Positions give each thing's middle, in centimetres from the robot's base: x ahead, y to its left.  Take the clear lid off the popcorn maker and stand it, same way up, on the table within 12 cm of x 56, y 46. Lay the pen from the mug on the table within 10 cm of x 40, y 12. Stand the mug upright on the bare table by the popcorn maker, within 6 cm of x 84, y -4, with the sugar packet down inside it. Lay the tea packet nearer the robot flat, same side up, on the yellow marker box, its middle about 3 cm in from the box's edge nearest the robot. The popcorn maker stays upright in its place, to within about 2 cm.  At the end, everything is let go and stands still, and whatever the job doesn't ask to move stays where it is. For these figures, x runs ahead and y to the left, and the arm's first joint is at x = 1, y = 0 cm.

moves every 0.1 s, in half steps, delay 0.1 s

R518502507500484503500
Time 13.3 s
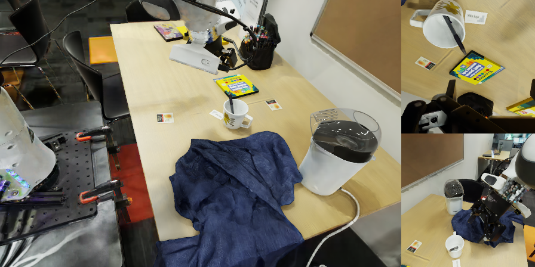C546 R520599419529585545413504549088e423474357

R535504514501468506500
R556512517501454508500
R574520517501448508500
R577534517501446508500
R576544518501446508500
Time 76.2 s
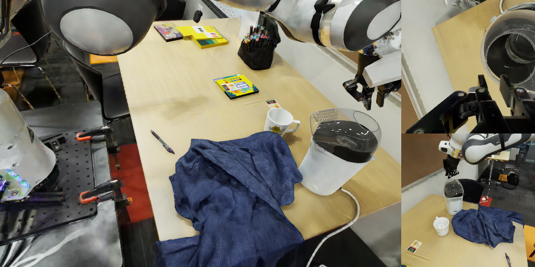C546 R616585364549587498413549503022e471516333

R505498509
R505500507
R503502503
R501504498
R499502494
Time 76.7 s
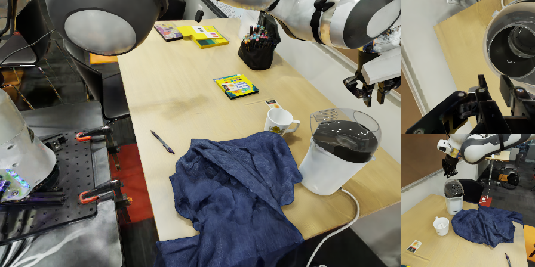C546 R617584366550587498413550505022e471516334

R498502493
R498500493
R498498496
hold
hold
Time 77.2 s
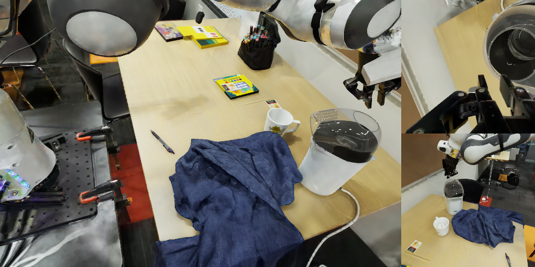C546 R617585365550587497413550505022e472517334

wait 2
R505514488
R512528476500496500500
R520542467
R526548465501494498500
R528546469501492498500
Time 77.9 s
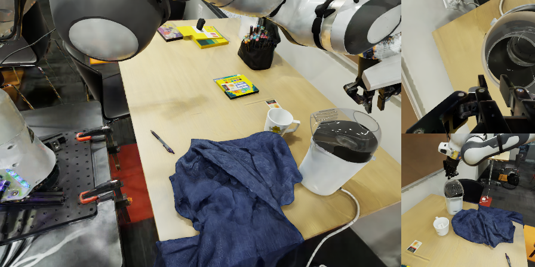C546 R618588362549587496413549505022e472519334

R525532479503492497500
R526526488503492497500
R525520495504492495500
R524518499502492494500
R523516503504492495500
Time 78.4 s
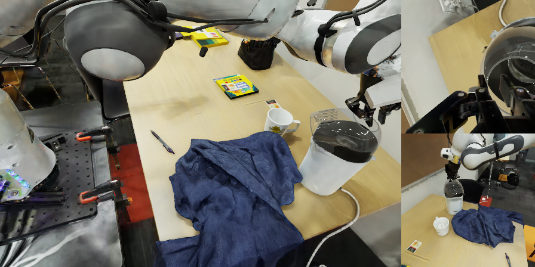C546 R620595358548588496412548504022e474525333

R519512505504494495500
R519512505501494496500
R519512505501494496500
R520514504501494496500
R519512502501494496500
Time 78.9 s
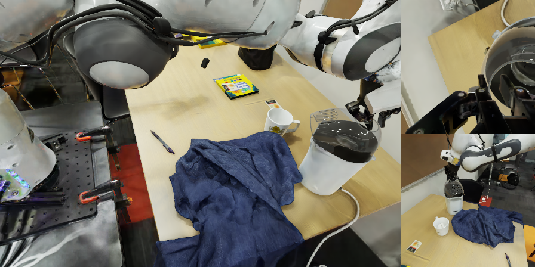C546 R622597358548587497413549504022e476528334

R514510501501494496500
R512508502501494498500
R509506502501494498495
R506506502501494498495
R506504502501494498495
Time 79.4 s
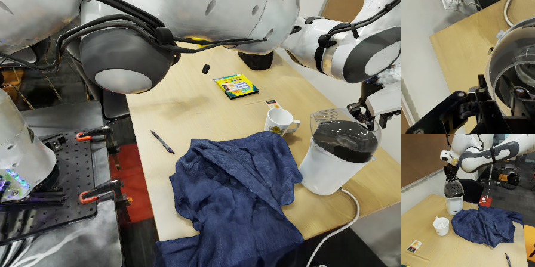C546 R623598358549587497413549504020e476530335

R505504504
R505500504
R503500505
R502500504
R499500504
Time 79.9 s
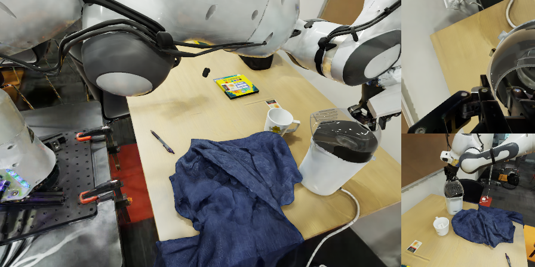C546 R624599358550587498413550502017e476531335

hold
hold
R499500502500500500483
R497500500500500500483
R498500499500500500485
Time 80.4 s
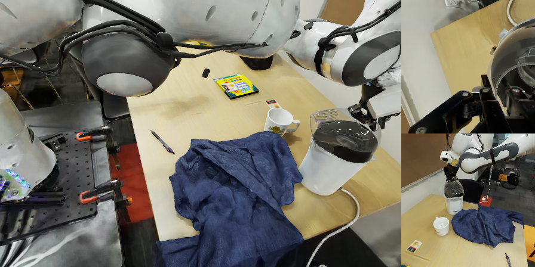C546 R624598359550587499413550502007e476532335

R498500499500500500493
R498500499499500502493
R498500499499500502493
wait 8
R498476499
R498454499
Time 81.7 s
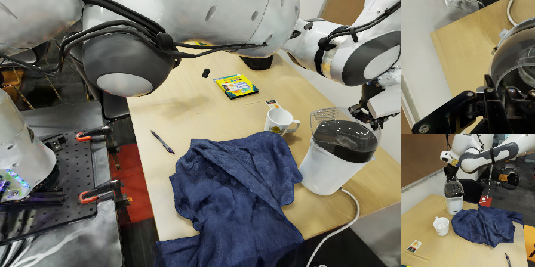C546 R624598359550587499413550502007e476531335

R500428500
R500408500
R493400505
R488400508
R474422525501494498493
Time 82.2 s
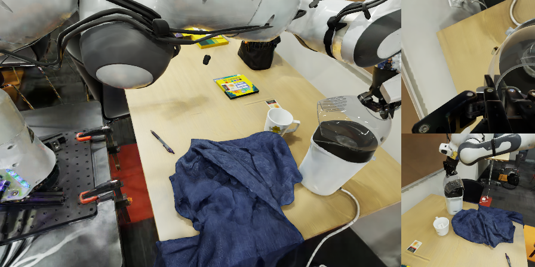C546 R624585359549587499413550502007e475527335

R458444538501488498493
R428472565500478500493
R406488583500472500493
R386494598498466499493
R370496601498464499493
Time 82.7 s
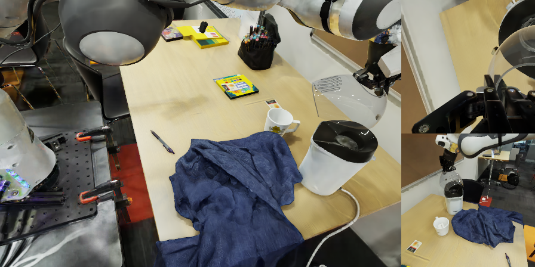C546 R617579373549587507414550492007e471516333

R362496601497462497493
R357496598498462496493
R359496596498462496493
R357498595498462496493
R360498595498464496493
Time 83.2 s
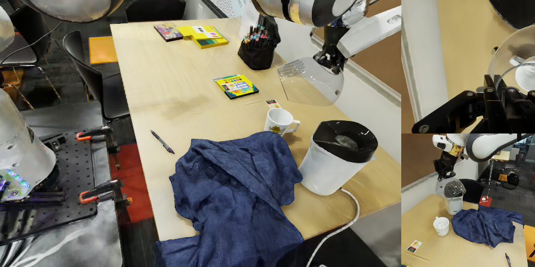C546 R596579396546586520418550472007e464503330

R363496597499464494493
R366496597499464494493
R369498597499464494493
R370502595499464494493
R374506596501464493493
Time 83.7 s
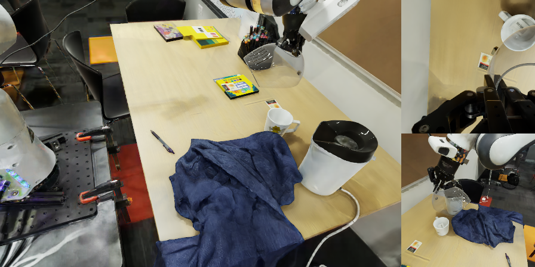C546 R574579418540586531428551453007e459496330

R377512596502462494493
R380518595502462494493
R384524594502462494493
R387528596504464493493
R392536600504464493493
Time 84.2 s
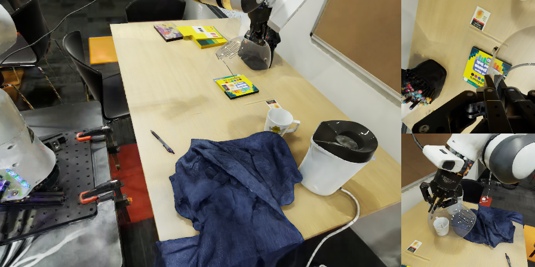C546 R555583437532586539440551439007e457495331

R392544606505462491493
R395552608506462492493
R397556609506462492493
R404564607506462492493
R407568607508462494493e539552537
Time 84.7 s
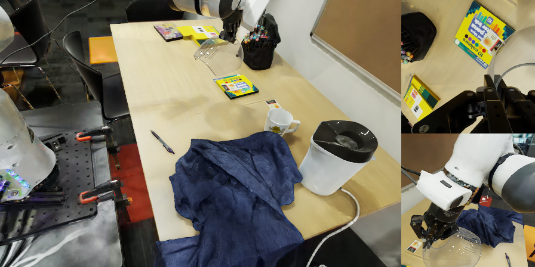C546 R532594458522586547458552425007e461498338

R407570607508462494493e541558542
R411568608509462495493
R414568611509462495493
R416566615511462493493
R416566618511464493493
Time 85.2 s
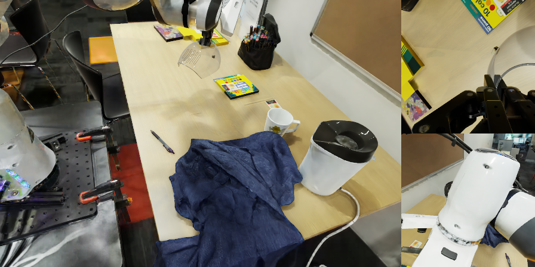C546 R513608477510585551478552418007e467509346

R416566618511464493493
R418566619509464495493
R418566619509464495493
R418568619509464495493
R419572617509464495493
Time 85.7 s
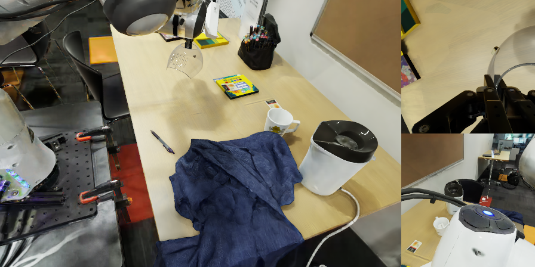C546 R494621496498584554499554416007e471522359

R428572606507466495493
R438570597507468495493
R461566572507478495493
R480562553505488497493
R496552533505496497493
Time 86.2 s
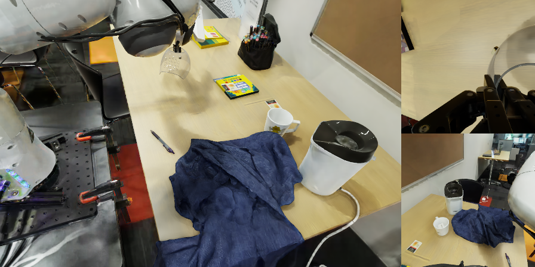C546 R481635511487583554514556418007e471537371

R505546519504500495493
R510534513504500495493
R508524512505500494493
R507514514507500495493
R505510512507500495493
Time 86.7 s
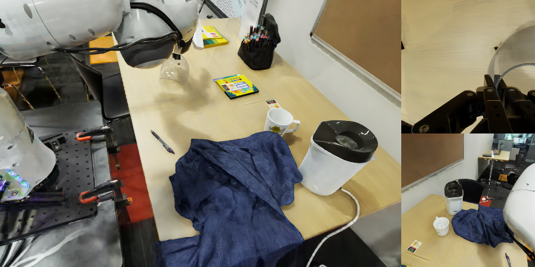C546 R481643512487583554515555418007e470544374

R503504513507500495493
R503500513505500494493
R501500511505500494493
R501500511505500494493
R501500511507500495515
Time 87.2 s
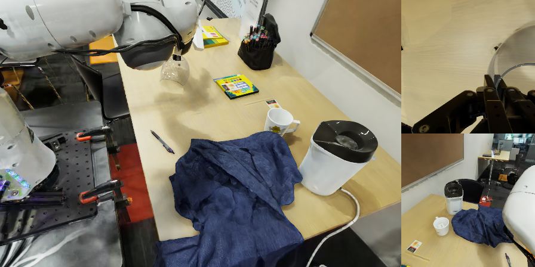C546 R481643512487583554515555418007e470545374

R502500510507502495515
R501500508505502497515
R501500506504502498506
hold
hold
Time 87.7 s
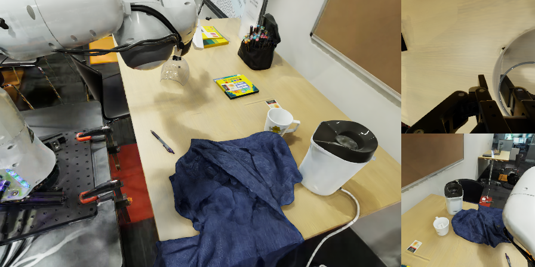C546 R481643514489582556517558420022e470545375

hold
R500502497
R498502496
R498502496
R498502496
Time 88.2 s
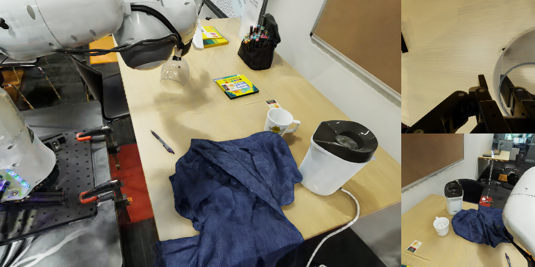C546 R482643514489582557516558420022e470545374

R498502496
R498502496
R498502496
R498502496
R498502496
R497502497
R498502496
R498502496
R497502497
R497502497
R497502497
R497502497
R497502497
R501480483
R504460470
R504428467
R507398469
R510380472500500500511
R511376468498500499511
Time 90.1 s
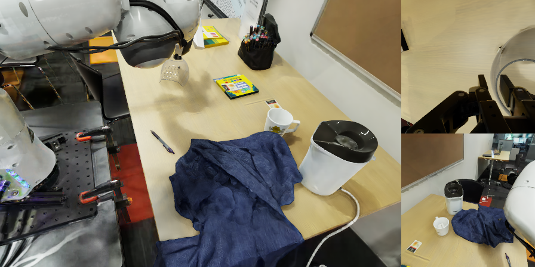C546 R482636510489581557515558420024e472540370

R513398456497500500540
R514420449497500500535
R514440449499500502534
R511450455499498502526
R507454469500498503517
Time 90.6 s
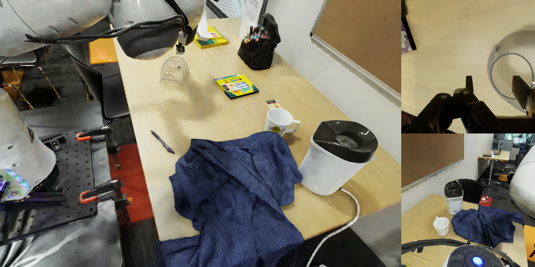C546 R486627501490582556515557419060e473532362

R505454478502498501529
R504452485500496500520
R505452488501496498519
R507452488501496498510
R507452488
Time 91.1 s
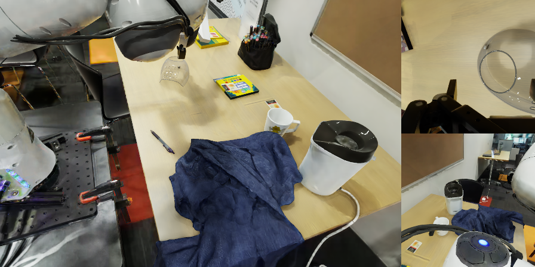C546 R487626497489582556514557419088e474530357

R509454486
R508454491
R505456497
R503458503
R503460505
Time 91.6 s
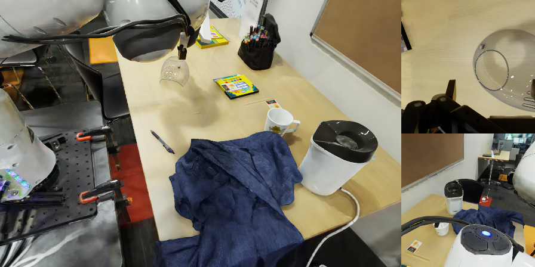C546 R487625495490583556514557419088e474528355

R504460508
R505464504
R504476501
R501490498
hold
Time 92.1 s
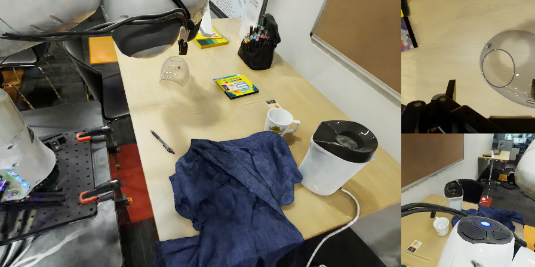C546 R488620495489582556516557419088e474527354

R500504500
R500504500
R502504501
R502504501
R502504504
R500504503
R500502503
R502502504
R502502504
R502502504
R502502504
R502500504
R502500504
R502500504
R502498504
R502498504
R502498504
R502498504
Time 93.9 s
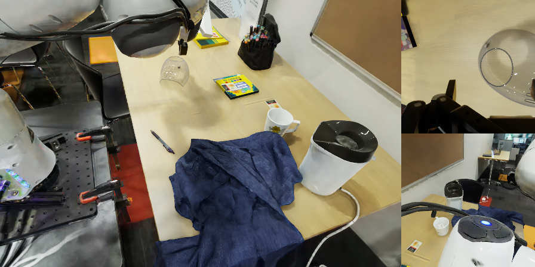C546 R488620495489582556516557419088e474526354

hold
hold
hold
hold
hold
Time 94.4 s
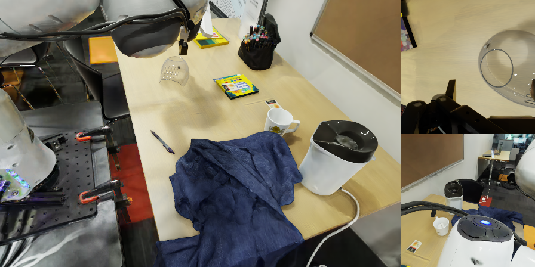C546 R488620495489582556516557419088e474526354

done
